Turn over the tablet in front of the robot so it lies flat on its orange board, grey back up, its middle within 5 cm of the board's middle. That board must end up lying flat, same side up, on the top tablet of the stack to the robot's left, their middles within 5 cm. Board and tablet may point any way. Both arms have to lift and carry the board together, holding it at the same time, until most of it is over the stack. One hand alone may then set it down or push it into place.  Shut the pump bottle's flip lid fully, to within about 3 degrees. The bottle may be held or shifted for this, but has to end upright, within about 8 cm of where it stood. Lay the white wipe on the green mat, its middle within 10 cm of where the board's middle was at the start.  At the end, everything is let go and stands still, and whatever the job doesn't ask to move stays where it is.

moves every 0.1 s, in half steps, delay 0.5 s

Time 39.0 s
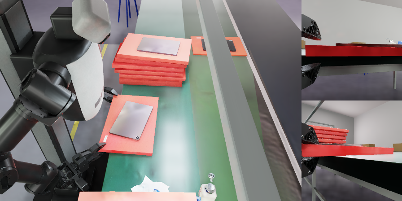C543 R439750439571500570500600500021e369671366 L447750526589501454499600501047e383665544

L502500500500500500480
L502500500500500500480
hold
hold
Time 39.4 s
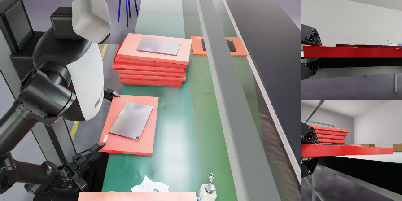C543 R439750439571500570500600500021e369671366 L448750526589500454500600500021e384665544

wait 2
R502488500 L504486500
R504474500 L506472498
R510450501 L510448499
R518432501 L514430501
R534420503502496498490 L522420502500496496490
R550418502502492498490 L530416502500494496490
R570412501502488496490 L540410503498490496490
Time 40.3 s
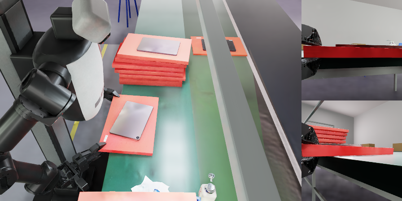C543 R439748439571501570499600499021e368669364 L448748525589501454499600500021e382662546

R582408502502488496490 L546408504498490496490
R586406507500488496490 L546406506498488496490
R586406509500486496490 L544404507500488496490
R581404514502486496490 L537402513500488496490
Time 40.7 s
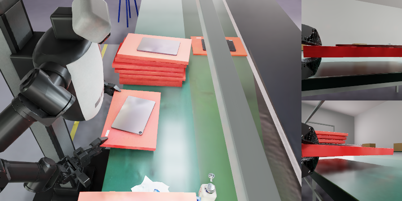C543 R448733439569502573498600499021e367663355 L453733526591502458499600501021e376648551

R577402520502486496490e534510477 L531402516498488496490
R570402527500486496490e535516485 L524402522498486496490
R568400529500486494490 L522400526500486496490
R563404537502486494490 L518404531500488496490
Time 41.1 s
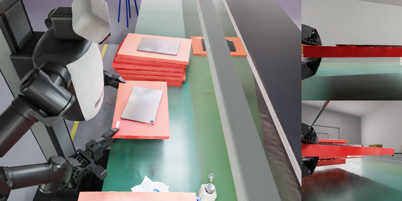C543 R464716440562502579497600499021e373661346 L462716527594502466498600501021e371634552

R559408543502486494490 L513408535500488496490
R550424552500486496490 L505424542500488496490
R544436560500486496490 L500436550500486496490
R533454565502488496490 L494456556500488496490
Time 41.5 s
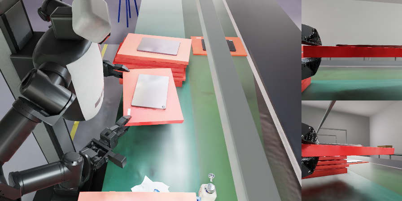C543 R476701445554502584497600499021e380664342 L466701532597502475498600500021e367622551

R525468570502490496490 L489468559500490496490
R514482551502492498490 L491482543502494498490
R510488551502492498490 L487488543502494498490
R507494565500492498490 L482494557500492498490
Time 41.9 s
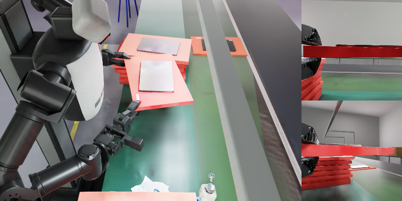C543 R486687455546502589498600499021e391671343 L467687540599502484498600500021e365610549

R505494561502492498490 L482494553500492496490
R507496561502492498490 L484494551500492496490
R509496567500492498490 L483496559500492498490
R507494561500492498490 L488494551500494498490
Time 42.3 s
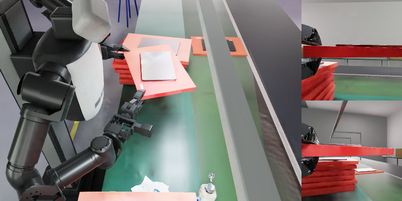C543 R489684467540501592499600499021e401680350 L465684550600501491499600500021e364605547

R507496561502492498490 L488494551502494496490
R507496569502490498490e538520555 L483496559502492496490
R505496561500492500490 L486496553500492498490
R507494561500492500490 L488494551500494498490
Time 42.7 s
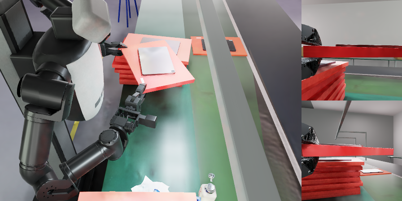C543 R490684480535501594499600499021e408685359 L461684562600501497499600500021e365605548

R507494569502492498490 L486494557502492496490
R505494563502492498490 L486492553502492496490
R505496563502492498490e556500528 L488494553500492496490
R507496571500490498490e566498529 L487494559500492496490
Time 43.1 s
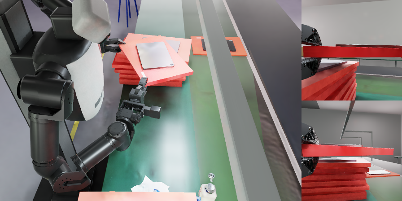C543 R491685492529501596499600499021e415689369 L457685572600501503499600500021e366606549

R505494565500490498490 L488494553502492496490
R505494565502492498490 L488492553502492498490
R505496571502490500490 L488494557502492498490
R505494565500492500490e564486529 L488494553500494496490
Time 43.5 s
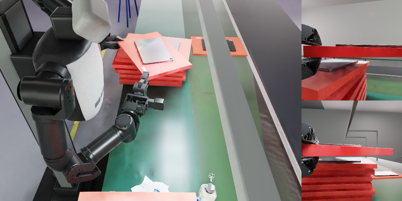C543 R493685505524501597499600499021e423691377 L454685583600501508499600500021e367607550

R505494565500492498490e570480525 L490494553500494496490e502522504
R503498570500490498490 L488496557502492496490e500524502
R504496558500492498490 L490494549502492496490
R502502548502492498490 L493502540502494496490
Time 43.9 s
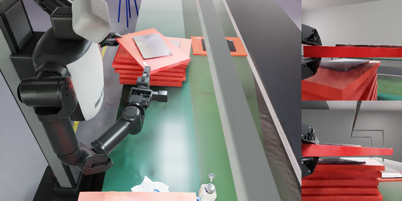C543 R494686518518501598499600499022e434690384 L450686594599502514498600500021e368609552

R503510542502494498490e567468511 L493510536500494496490
R500506530 L496506524
R495512514 L499512512
R497520508 L501518508
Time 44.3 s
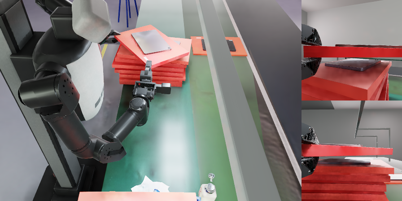C543 R495686531513501599499600499021e445686391 L448686604598501519499600500021e369613554

R500518506e522488500 L502516506e496526496
R500512504e522488498 L502512504e494524494
R498510504 L502508502
R498510502 L502508502
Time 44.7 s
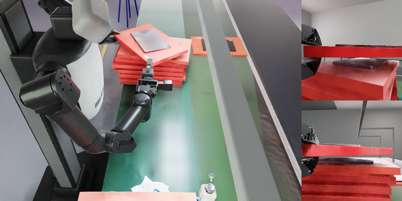C543 R496689536511501599499600499021e453683394 L447689608598501521499600500021e370617555

R498506502 L500506502
R498506504 L502504502
R498508504e518490499 L502506502
R498508502e520488498 L502508502
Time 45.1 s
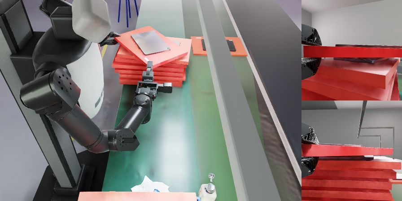C543 R496694537510501599499600499021e455681394 L447694609598501521499600500021e370621555

R498506502 L502504502
Le494506494
Le494504494
hold
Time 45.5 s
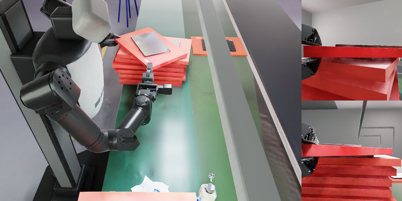C543 R496696537511500599499600500021e456681394 L447696609598500522500600500021e370623555

hold
hold
R498500500500498500514 L500498500500500500514
R498500498500498500508 L498498500500500500508
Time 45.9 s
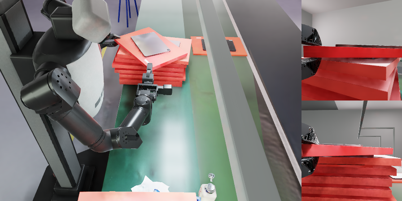C543 R496696537510500599500600500021e458680393 L447696609598499522501600500021e370625555

R496502478500500500513 L482498497502500500513
R495500456500500500509 L464498493502500500509
R497502440498500500506e499500438 L448500492500498500506
R501496436e499498434 L441500489
R520494445492504497507 L453498484492496499500e476502472
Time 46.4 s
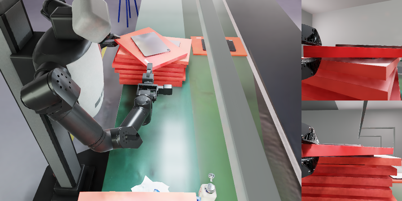C543 R496696537509500600500600500027e458680392 L447696609598500522500600500027e370625554

R541492457486506497507 L467494479484494497500e474502470
R564480475483508493518 L489484481481492490500
R577480488479510490515 L504484480477492490500
R575478494479510492510 L508484479477494492500
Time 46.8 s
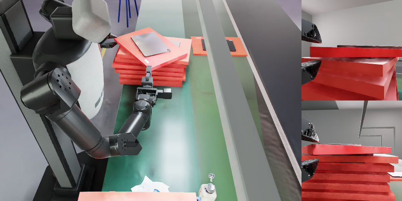C543 R495697526509501600500600499035e458680384 L439696607598499521501600501035e368624552

R573478496479510492516 L506486478477494492506
R575476496479510490513 L506488476477492492506e485490481
R575476496481510490510 L506490476477492492505e484490479
R577480490479512492515 L506484476477492490505
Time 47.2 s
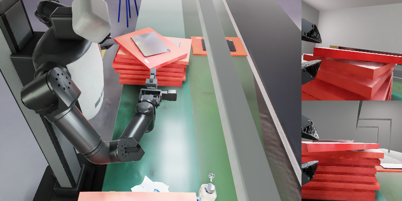C543 R505697520515515598503599485050e461677378 L436695603597499526505599487035e364624548

R577482484477512492512 L508484477475492490500
R567480485481510492509 L506488476477492492500
R566482477479510492512 L508488475475492492500
R567486467475512492509e538454501 L508488473473490492500
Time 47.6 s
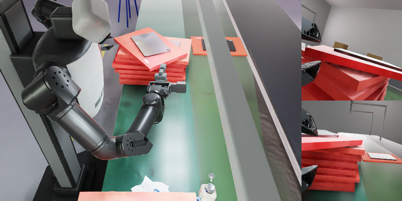C543 R519694519522530593506595468064e468672380 L437693598595499531511595470040e362621546

R558482470481510490507e532458496 L506490476477492492500
R547488463479508490508 L506490476477494492505
R548496450475510492506 L508490477475492492505
R546488455479510492505 L508492477476492494500
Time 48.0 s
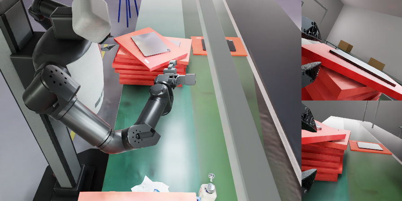C543 R534692515532546583507586450079e475664383 L440690593593499537520586453043e360618543

R538488453481508492505 L508494477477492492500
R533490442479508492500 L510496477475492492500
R533492438479510492500 L512498477477494492500
R527492438481508492500 L514502477479494492500
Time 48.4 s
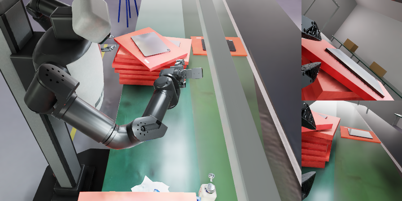C543 R543691507539556573507577437086e479659382 L442688589591501542526577441046e360615542

R523494434481508492500 L514504479476492494500
R524496428481508492500 L514506477476492494500
R513494455486504495500 L509504485484496495500e498502498
R514496453486506495500 L511506485484496495500
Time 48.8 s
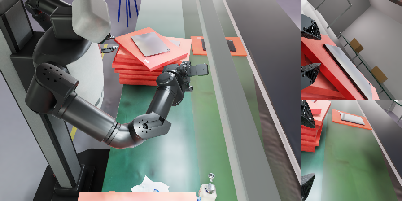C543 R550690496546565561506566425090e482654379 L444687584589503546533564431047e360612542

R513498439482506495500 L513506485481492492500
R518498427481508492500e501480466 L518510477477492492500
R514496451486506495500 L511508485484494495500
R510498453486504495500 L511506485484496495500
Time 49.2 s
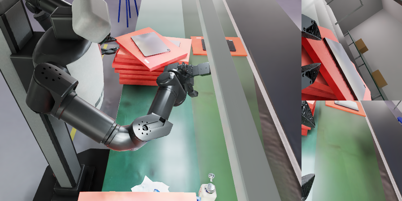C543 R555690483552570549504556417091e483651373 L447688580587507548538552424047e361612543

R511502437484506495500 L515510483479494492500
R514504425481508492500 L520510477477492492500
R508500452486506495500 L513508485484494495500
R504502454488504495500 L511508485484496495500
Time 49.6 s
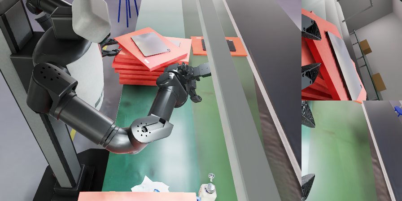C543 R557690472557573538501545411091e483648368 L450690577585510551544540420047e361613544

R507506438484506495500 L515512483480494494500
R510510425480508494500 L520512477477492492500
R506502454488504495500 L513506485484494495500
R502504452488504497500 L511508485486496495500
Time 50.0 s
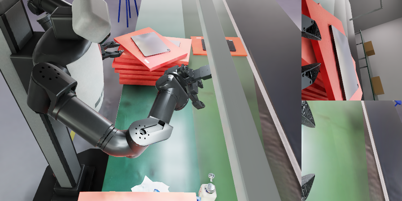C543 R559691459561575526498534406091e482646363 L453692573584513553549526417047e362615546

R501510438484506495500 L511512485482494495500
R504512426482506495500 L515512481478494494500
R502508454488504497500 L511508487486496497500
R502508452488504495500 L504510494494498498500e495514492
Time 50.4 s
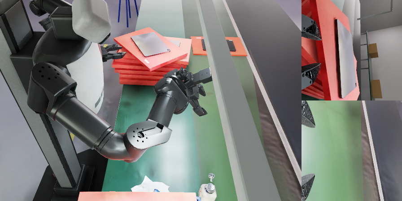C543 R560692448564575516495525403091e481645359 L456693570582516554553514416047e363617547

R499512440486506495500 L500516498e493518489
R498520426484508497500 L498520502496496500500
R496514454490504497500 L498514502
R494514453490504497500 L498508502
